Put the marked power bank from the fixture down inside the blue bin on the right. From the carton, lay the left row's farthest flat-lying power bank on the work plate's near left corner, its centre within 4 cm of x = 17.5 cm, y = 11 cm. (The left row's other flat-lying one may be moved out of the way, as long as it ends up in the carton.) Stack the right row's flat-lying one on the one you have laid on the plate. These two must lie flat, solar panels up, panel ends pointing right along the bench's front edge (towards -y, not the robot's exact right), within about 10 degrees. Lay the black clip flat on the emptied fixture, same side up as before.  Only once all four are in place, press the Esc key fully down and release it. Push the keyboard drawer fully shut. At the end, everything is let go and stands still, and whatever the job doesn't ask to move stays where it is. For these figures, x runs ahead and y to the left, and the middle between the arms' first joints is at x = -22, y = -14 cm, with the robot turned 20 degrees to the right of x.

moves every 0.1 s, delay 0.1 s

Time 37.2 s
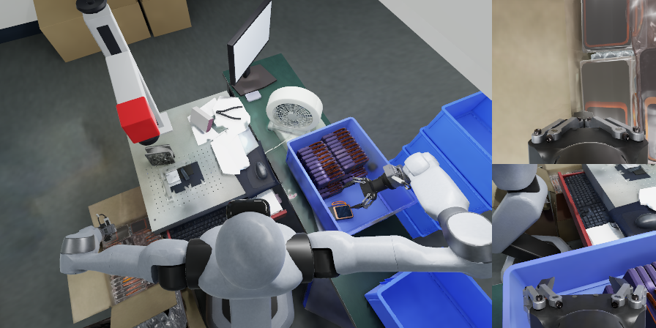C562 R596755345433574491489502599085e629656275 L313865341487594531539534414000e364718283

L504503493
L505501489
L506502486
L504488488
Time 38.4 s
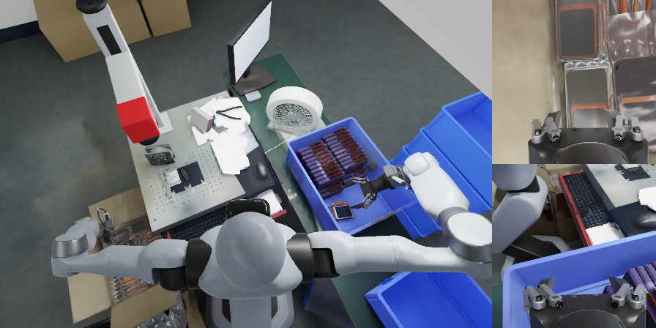C562 R596755345433574491489502599085e629656275 L320859332496600509541510409071e363712281

L503498497494500498500
L504498500495501498500
L503498499495500498500e501506500
L502498498495500498500e501507500
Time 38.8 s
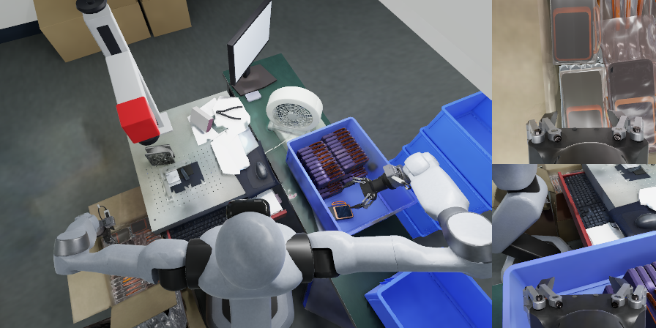C562 R596755345433574491489502599085e629656275 L322859330499600501541501409077e363713283

L503499499496500499500
hold
hold
hold
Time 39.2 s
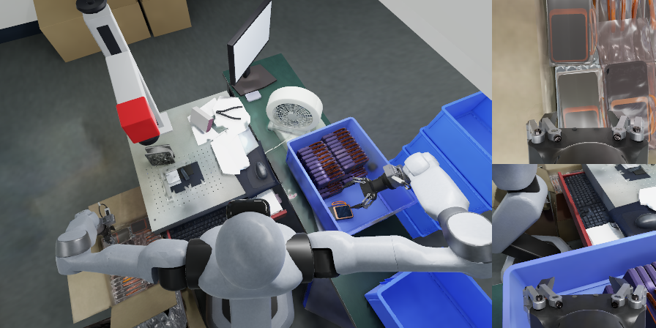C562 R596755345433574491489502599085e629656275 L323859329501600496541497409077e363714283

hold
L502501501
L504502502500499500500
L505503503
L506503503501499499500
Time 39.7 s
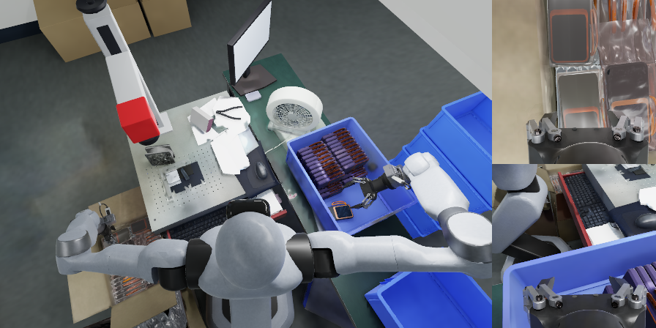C562 R596755345433574491489502599085e629656275 L323859330500600496542496409077e363715283

L505502503
L504502502500499500500
L504503502
L506503503500499499500
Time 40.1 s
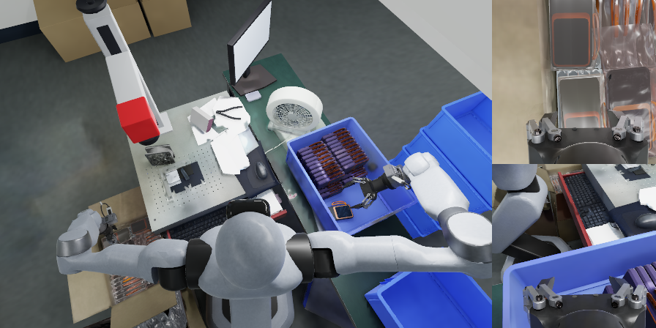C562 R596755345433574491489502599085e629656275 L325860331501600496543497410077e363715284

L505502503501498500500
L503502502
L504502501
L503503501500499500500
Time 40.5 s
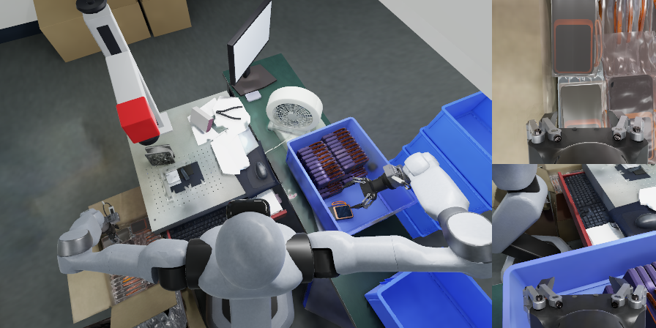C562 R596755345433574491489502599085e629656275 L327861332501600497544497410077e364716284

L504504502
L504504502500498499500
L501502501
L499503500
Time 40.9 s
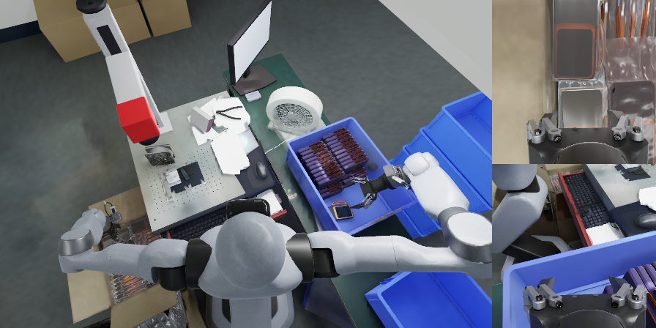C562 R596755345433574491489502599085e629656275 L328862333502600497546497411077e364717285

L500505499
L501506499
L499506499
L499506499
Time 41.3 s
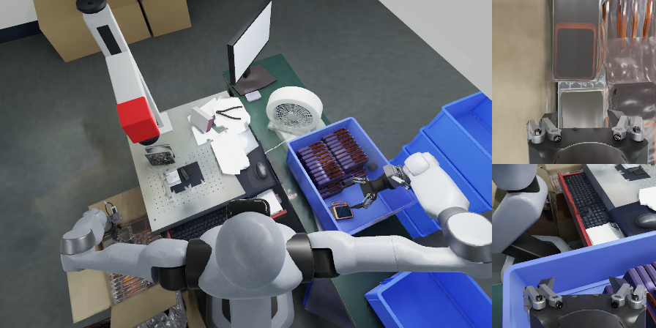C562 R596755345433574491489502599085e629656275 L329864333502600497546497411077e364718285

L499506499
L499506500
L499506501
L499505501
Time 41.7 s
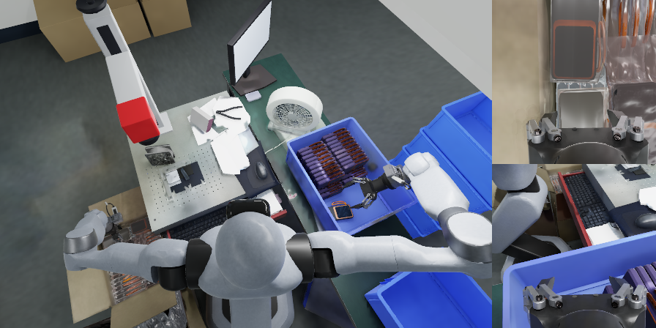C562 R596755345433574491489502599085e629656275 L329867333502600497546496411077e365720286

L499503501501500501460
L499501501501500500460
L500500498500500500460
L499500498500500500460
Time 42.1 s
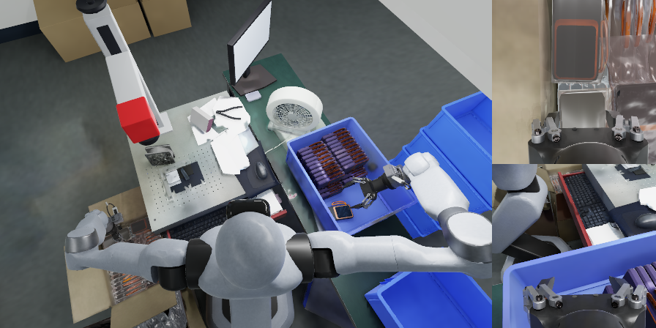C562 R596755345433574491489502599085e629656275 L328867333501600498546497411067e365721287

L500500499500500500460
L500500498
L499500499
L499500499
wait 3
L500477499
L501453499
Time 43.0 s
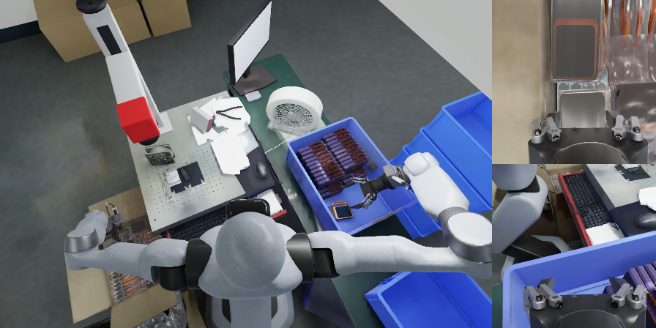C562 R596755345433574491489502599085e629656275 L329866332501600497546497411067e365719285

L507444500501506500490
L519449500501512500490
L531456496501517499490
L535458496501519499490
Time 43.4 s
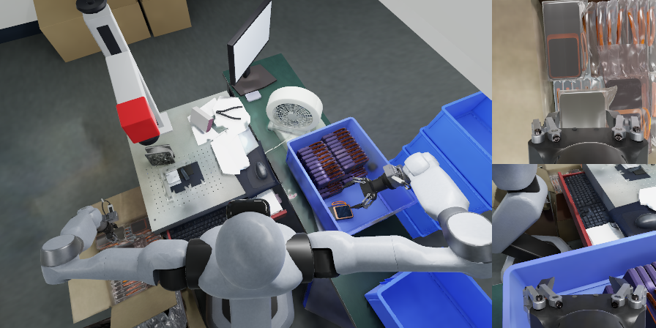C562 R596755345433574491489502599085e629656275 L332846329500600496536496407067e362703275

L536458494501520499490
L536458495502520499490
L534458494501519500490
L534457495501520500490e507464480
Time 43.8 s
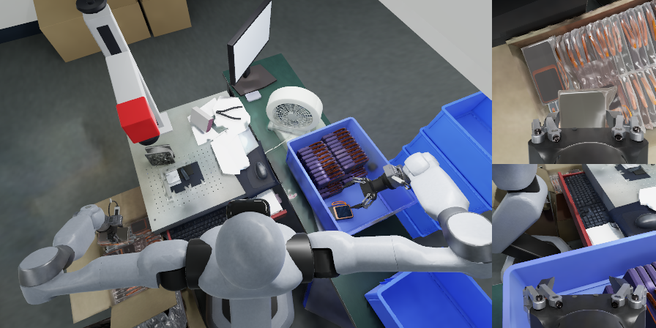C562 R596755345433574491489502599085e629656275 L345830325499600496508496400067e362689263

L527465500502520500490e507468487
L518475499502520501490
L512482500502520501490
L510485501502519502490
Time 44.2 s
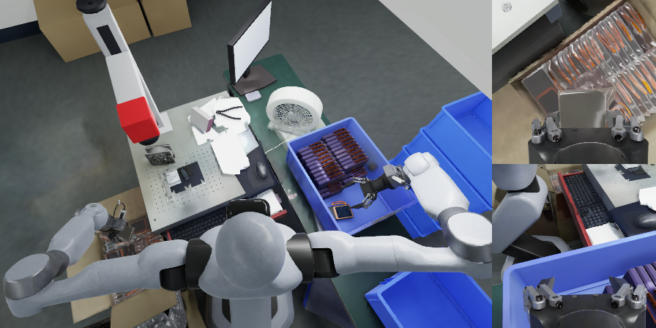C562 R596755345433574491489502599085e629656275 L354817324497600498480498402067e365678257

L509486502503519502490
L509486502503520501490
L507486501502519502490
L508486502502518502490
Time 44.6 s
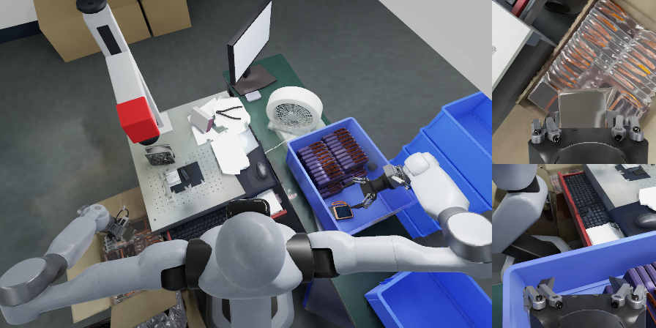C562 R596755345433574491489502599085e629656275 L357812324494600502453499412067e367673254

L510485502503519502490e507482497
L508485502503519502490e507481498
L508486501502519502490
L508487502502519502490
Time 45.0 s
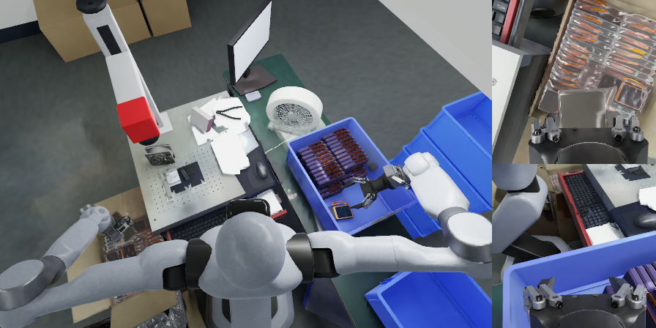C562 R596755345433574491489502599085e629656275 L360807323492599507430500428067e370667252

L509487503502519502490
L509487504502519501490
L510488505503520501490e508480504
L509488505503519502490e509477508
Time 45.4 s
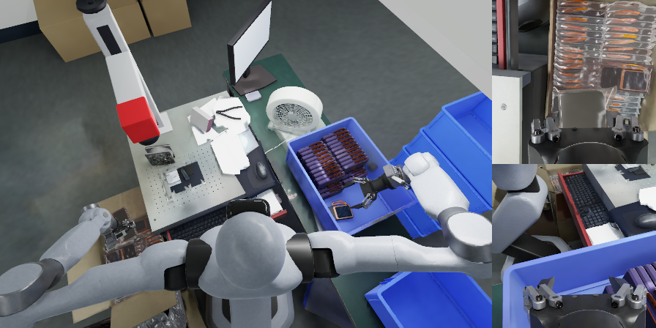C562 R596755345433574491489502599085e629656275 L364802324493599511413499451067e372662250

L510490502501519502490
L510490504502519502490
L511490505501519502490
L512491505500519501490e507482513
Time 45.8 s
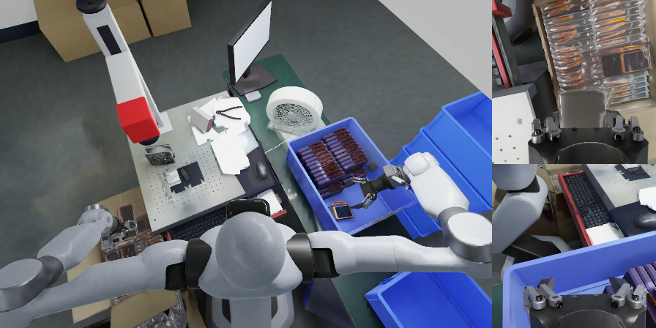C562 R596755345433574491489502599085e629656275 L368799324493599515403497477067e375656252

L514491507499519501490e507481519
L512492505498520502490
L516493507498520501490
L515494508498519501490e504489518
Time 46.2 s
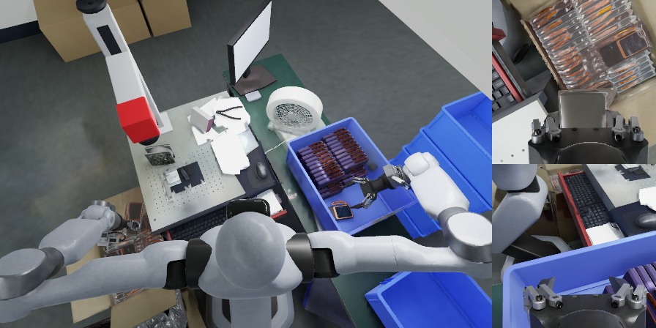C562 R596755345433574491489502599085e629656275 L373796326496599515400495506067e377651257

L516495510498519501490e504488523
L516496508497520502490
L517497509498520501490
L518498510498520501490
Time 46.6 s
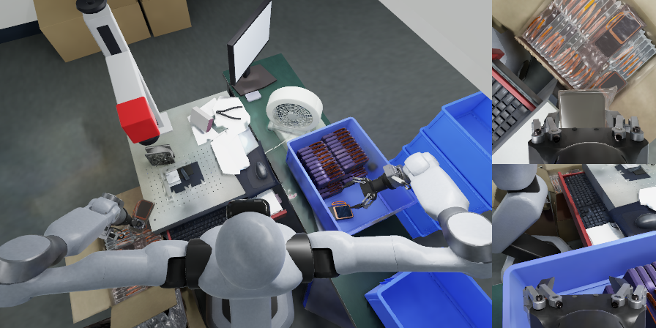C562 R596755345433574491489502599085e629656275 L378794328498599511406494533067e378648264

L519498511498519501490e504492525
L520498511498519500490e506489528
L517498508497520501490
L517498509498520501490
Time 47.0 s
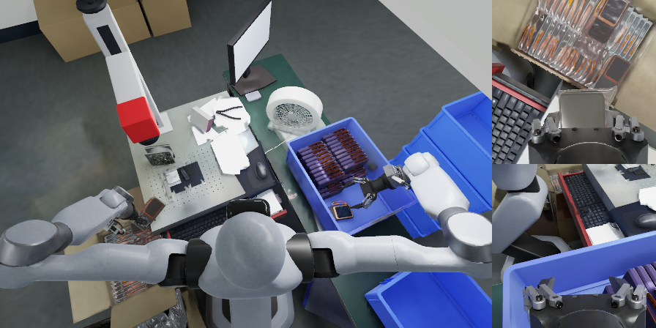C562 R596755345433574491489502599085e629656275 L385794332499600508419495558067e378646272

L518497510498520501490
L518498510498520501490e506494523
L517500510498520501490e507494526
L515502507497520501490
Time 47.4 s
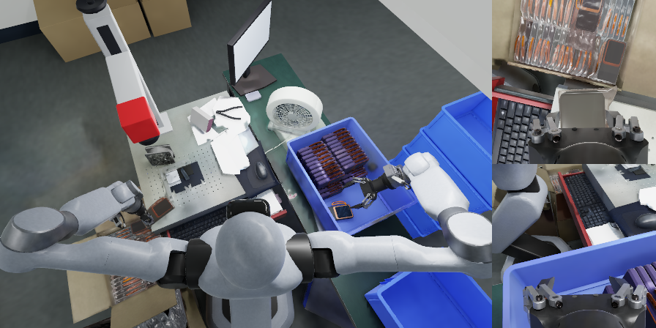C562 R596755345433574491489502599085e629656275 L391794335499600505439495579067e379645280

L513509505498514500490
L508513505500508500490
L506513504500505500490
L506510504500505500490
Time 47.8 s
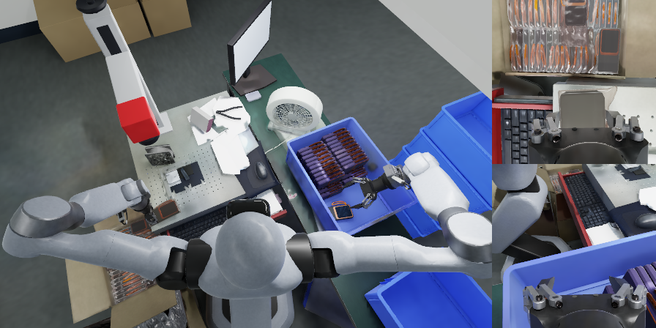C562 R596755345433574491489502599085e629656275 L395798336499600503454497589067e378648287

L504508504501504500490
L504507503501503500490
L503505503
L502504502
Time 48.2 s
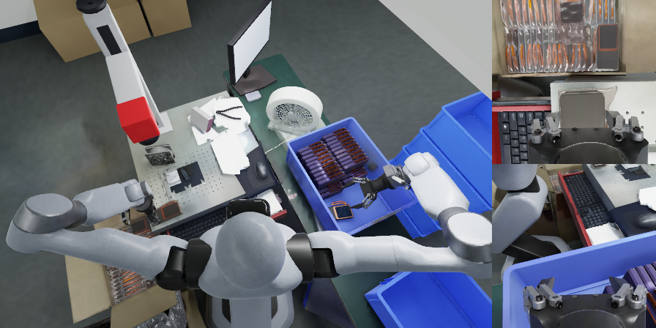C562 R596755345433574491489502599085e629656275 L396801337499600503458497591067e377650290

L501505502
L501505502e500502506
L501505502e500502506
L500502502
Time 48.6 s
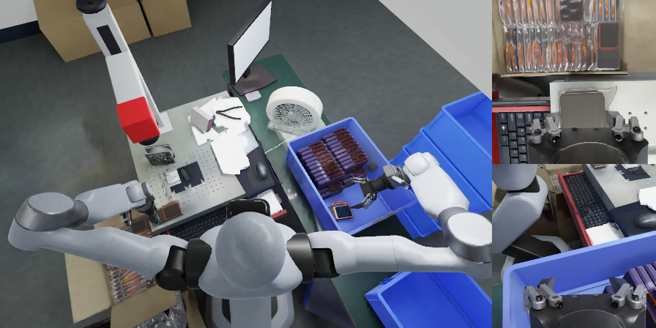C562 R596755345433574491489502599085e629656275 L396803337499600503458497591067e377651291

L500500503
L500500502
L500500502
L500500502
L500500502
L500500502
L500500502
L500500502500501500517
